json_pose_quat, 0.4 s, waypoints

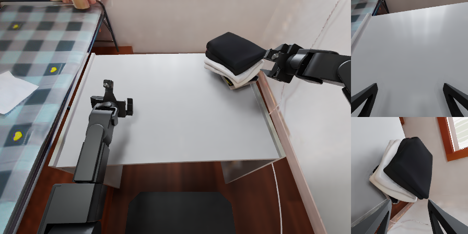R 660 -294 197, 78 29 -55, 62 -30 72, 55. L 601 269 54, 84 9 -54, 2 -99 -13, 99. Base. Camera 219 27 572, 50 0 -86, 0 -100 0
{"right": {"position": [0.660, -0.294, 0.197], "rotation": [0.162, 0.672, 0.571, 0.443], "gripper": 0.055}, "left": {"position": [0.601, 0.269, 0.054], "rotation": [0.064, -0.876, 0.022, -0.477], "gripper": 0.099}, "base": [0.000, 0.000, 0.000]}

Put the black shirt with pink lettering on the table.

{"right": {"position": [0.681, -0.298, 0.196], "rotation": [0.183, 0.536, 0.729, 0.385], "gripper": 0.056}}
